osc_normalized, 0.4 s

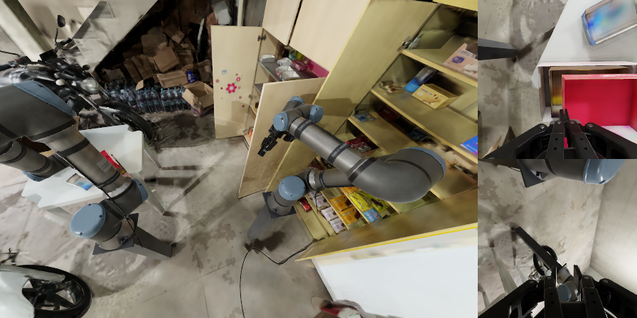R 181 -309 475, -49 61 -62, -74 8 66, 30. L 445 608 151, 7 -11 -99, 80 60 -1, 2. Camera -274 -24 1078, 57 -21 -79, -21 -97 11

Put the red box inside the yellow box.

[0.000, 0.000, 0.000, 0.000, 0.000, 0.000, 0.32, 0.000, 0.002, -0.061, 0.005, -0.005, 0.000, 1.00]
